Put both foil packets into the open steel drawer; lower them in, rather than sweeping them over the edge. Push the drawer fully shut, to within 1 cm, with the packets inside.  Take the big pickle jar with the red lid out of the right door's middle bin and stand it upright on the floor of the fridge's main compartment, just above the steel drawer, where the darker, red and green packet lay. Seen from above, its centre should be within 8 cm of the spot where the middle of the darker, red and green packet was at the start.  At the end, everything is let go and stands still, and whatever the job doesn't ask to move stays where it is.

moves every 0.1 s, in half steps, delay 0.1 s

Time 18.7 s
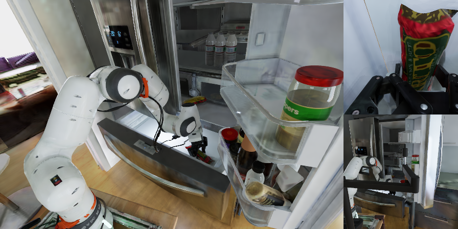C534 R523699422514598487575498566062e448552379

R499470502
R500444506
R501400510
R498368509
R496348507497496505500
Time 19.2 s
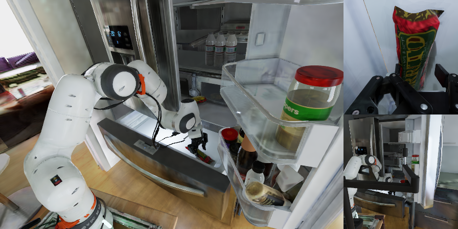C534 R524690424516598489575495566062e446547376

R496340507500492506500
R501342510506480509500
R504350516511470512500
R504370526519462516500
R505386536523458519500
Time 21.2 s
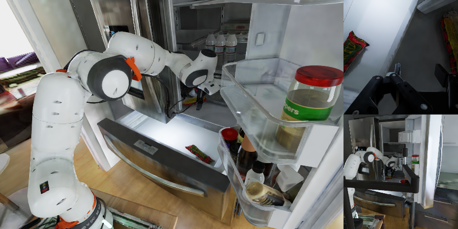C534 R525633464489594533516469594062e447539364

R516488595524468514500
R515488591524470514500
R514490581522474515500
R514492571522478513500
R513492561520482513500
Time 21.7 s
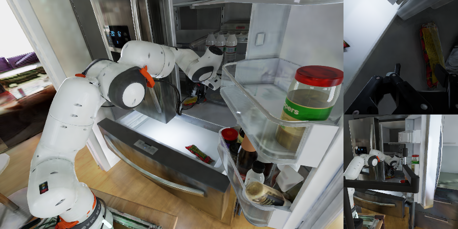C534 R525630476480590538503461592062e454548368

R513494550518484512500
R511494545516484513500
R510494541515486511500
R508494539515486511500
R507496537515486511500
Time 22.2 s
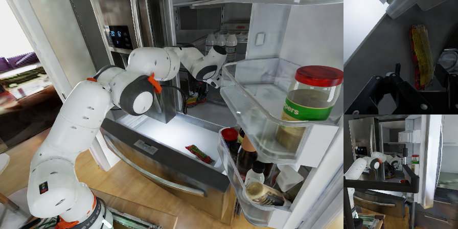C534 R526629482475588541499457590062e458555371

R506496533515488509500
R507498527513490509500
R505500521510492508500
R503500518510492508500
R502500516510494506500
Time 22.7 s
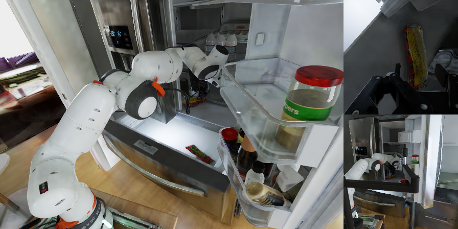C534 R527628485472586542496455589062e460559373

R500500515510494506500
R502500514508494506500
R503500514508494506500
R509494512507496502500
R511488510506500500500
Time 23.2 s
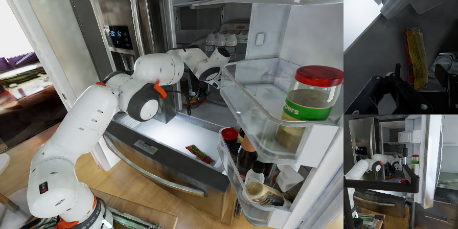C534 R526630486468585543495453588063e461562373

R508486506
R502486501
R500492498
R499496496
R499500494
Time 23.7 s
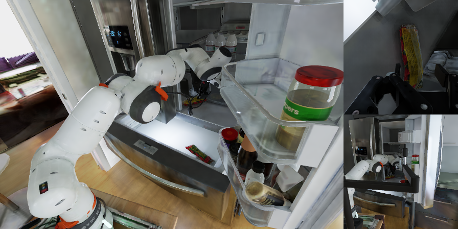C534 R527628487469583545495451587063e461564374

R499500494
R499500494
R499500494
R499500494
R497500497
R497500497
R497500497
R497500497
R497500497
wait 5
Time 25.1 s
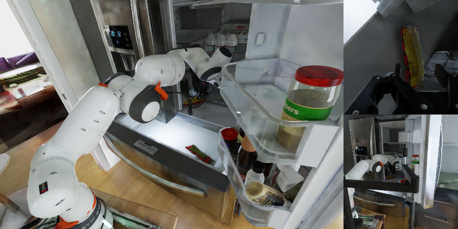C534 R527628487468583545495451587063e461563374

hold
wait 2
R498522515501494498500
R493542531503488495500
R486560543503486495500
R486572549505484495500
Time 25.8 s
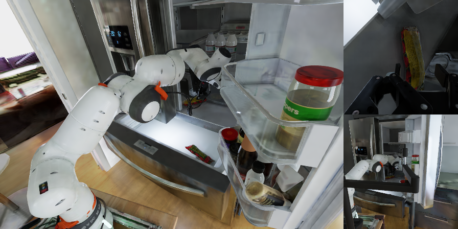C534 R525630487467583544494452587063e461564374

R492570550504486493500
R503560545506490490500
R510548541506492490500
R515538535506494490500
R516532531506496490500
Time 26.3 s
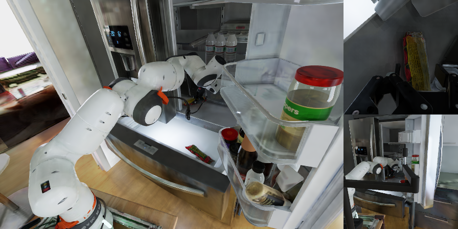C534 R520640492464583543490451587063e461569378

R516530529504496491500
R513530528504496491500
R513530528504496491500
R513530528504498491500
R515528527504498491500
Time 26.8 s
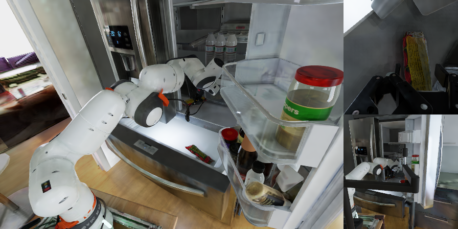C534 R519643494464583543490451586063e461572379

R516524523504498491500
R518520520504496491500
R519516518504496491500
R519514518504496491500
R519514518504496491500
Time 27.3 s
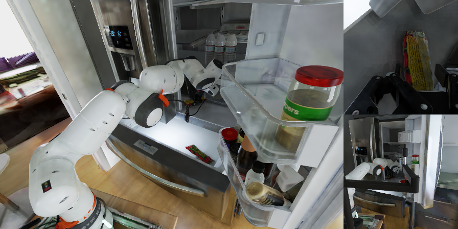C534 R519644495464583543490451586063e461573380

R517514518504496491500
R517512516504498491500
R516502514504500493500
R500500500500500500500
hold
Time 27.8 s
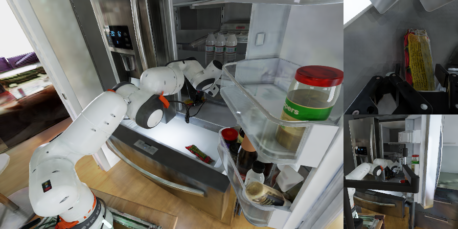C534 R519646496465583543488451586063e461574380

hold
hold
R498504500500500500460
R497508503500500500460
R497508503500500500460
R498500500500500500460
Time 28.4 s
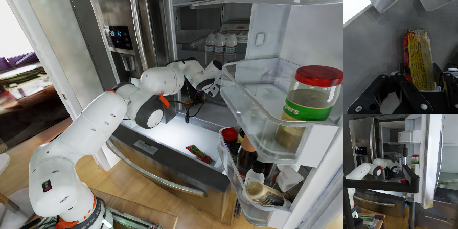C534 R519646496464583543488451586045e461575380

R500498498500500500460
R500498498500500500462
R500498498500500500462
R505478470500500500462
R509458440
R519448413500504500490
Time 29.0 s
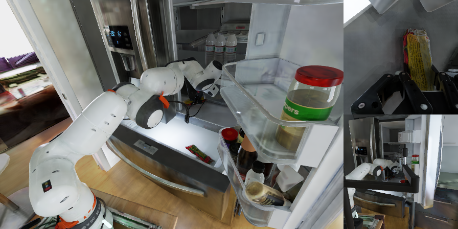C534 R519646496464583543488451586038e461574380

R525438397500508500490
R522432399502510500490
R509436415502508501490
R503444429502508501490
R498454443502508501490
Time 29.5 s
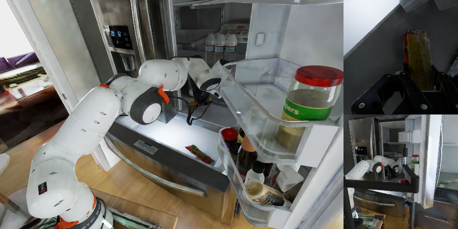C534 R525641481466584543491452587038e462563372

R498462451504508501490
R499464457504508501490
R499466463504508501490
R500464467504508499490
R501464471504506499490
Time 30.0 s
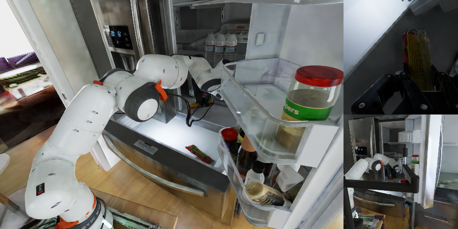C534 R527640475467584543494452588037e462557368

R501464471504506499490
R501464471504506499490
R500464475504506499490
R497466480506504500490
R497466486506504500490
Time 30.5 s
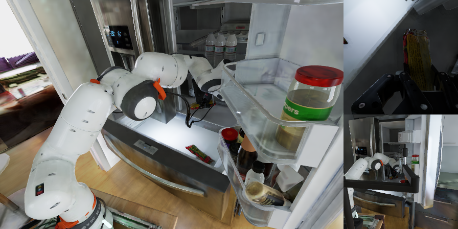C534 R528639472468584544495453588037e461555366

R495468489506504500490
R496468491
R496468491
R495472489
R496480491
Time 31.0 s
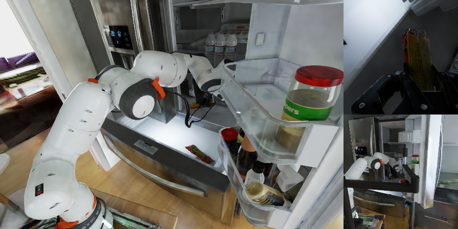C534 R528637471468583546497451587037e460553365

R496490493
hold
R499506502
R501508504
R503504505
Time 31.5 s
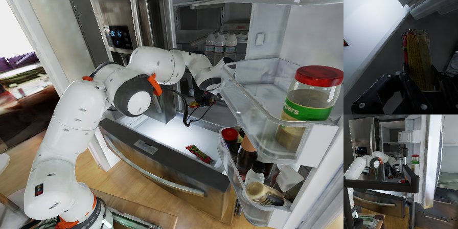C534 R527634469469583546497450587037e459550364

R503502505
R503500505
R503500505
R503500505
R503500505
R503500505
R503500505
R503500505
R503500505
R503502505
R501502504
R501502504
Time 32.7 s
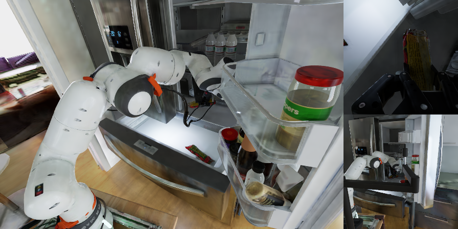C534 R528635470469583547497450587037e459550364

hold
hold
hold
hold
R497500497
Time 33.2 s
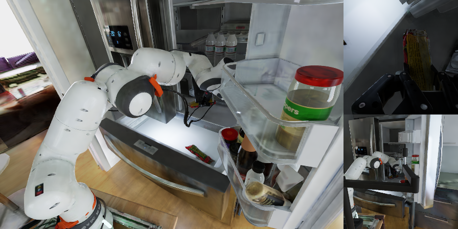C534 R528635470469583547497450586036e459550364

R475498475496500501490
R455496454494500501490
R455496454494500501490
R440490435492500502490
R433486422492502500490
R423486408492502500490
R417496401490502501490
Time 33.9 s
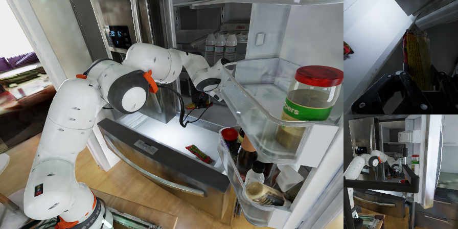C534 R520635464466583544498453588036e455544361

R412504397490504501490
R410512397489504499490
R414532404489504499490
R418548412487504499490
R424558420489504499490
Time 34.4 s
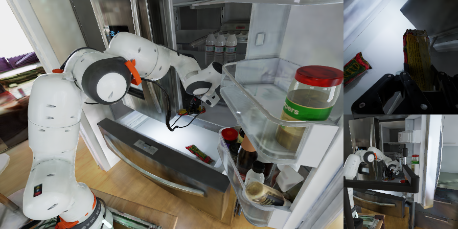C534 R509637453464585539499458591036e447535357

R436572436489502499490
R446580450491502498490
R453586460491502498490
R460592473491502498490
R465598484491502498490
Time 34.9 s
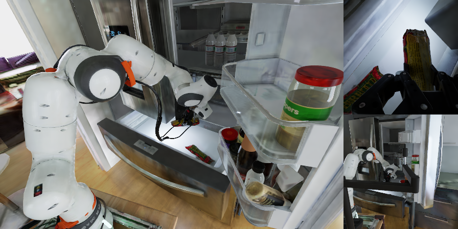C534 R499651445463586534501463593036e445533356

R470600489494502500490
R475602498
R477602506
R480600511497500497490
R480598518
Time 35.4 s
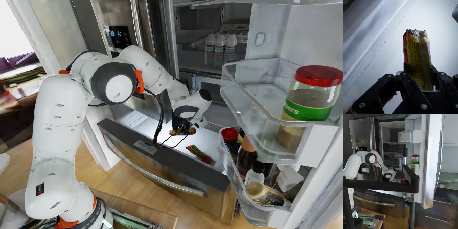C534 R494669446463587532503466594036e450539361

R483590523
R488580526
R494566524
R499554521
R500544516
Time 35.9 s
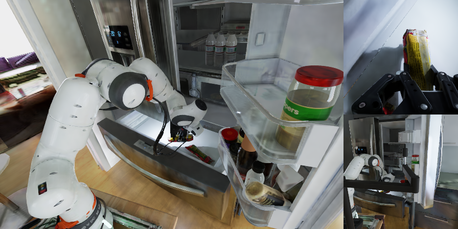C534 R491684450463588531502468595036e454547367

R500534515
R499528511
R498524509
R498522509
R498522507
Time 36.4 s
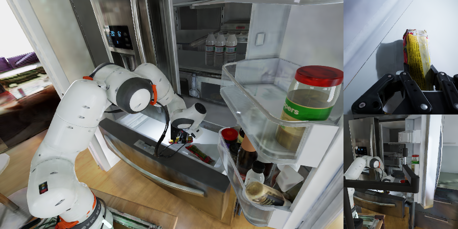C534 R490690453463588531503468595036e456552370

R498522507
R497520505
R499514502
R498508500
hold
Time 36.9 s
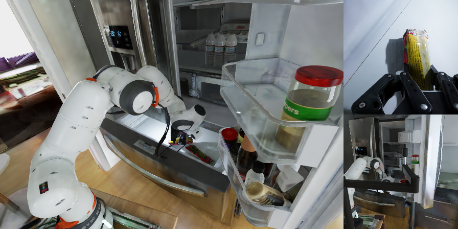C534 R490693454463588531503468595036e457554371

hold
hold
R497502497
R497502495
R497500495
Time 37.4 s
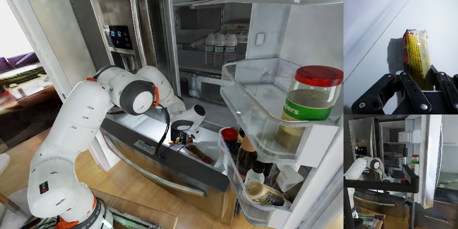C534 R490694455464588531502467594036e457554371

R497500495
R497500495
R497498497
R499496496
R500496498
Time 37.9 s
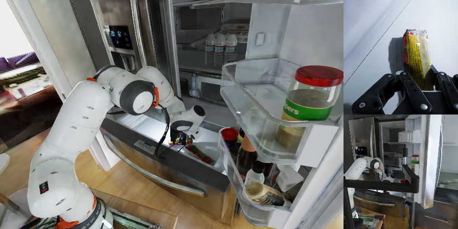C534 R490694454464588531502467594036e457554371

R500496498
R500496498
R500496498
R500496498
R500496498
R500496498
R500496498
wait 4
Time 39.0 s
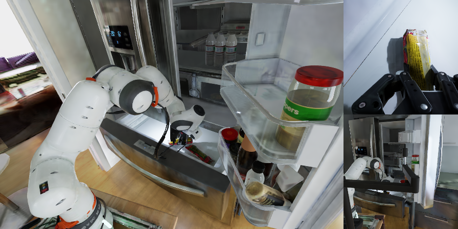C534 R490694454464588531502467594036e457554371

hold
R500500500500500502524
R500500500500500502524
R500500500500500502524
R500500500500500500517
R500502500500500502508
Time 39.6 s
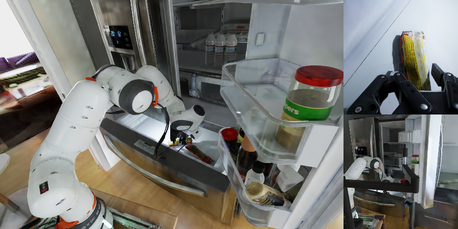C534 R490693454464588531502467594056e457554371

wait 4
R498504500
R498504500
R496504501
R501476489
R507448480
R515406463
